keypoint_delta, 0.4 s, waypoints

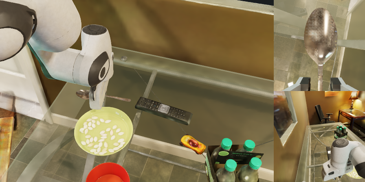R -121 785 695, 0 100 0, 12 0 99, 27. Camera 801, 0 74 67, 100 0 0

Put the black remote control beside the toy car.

R504476499500499496501499505
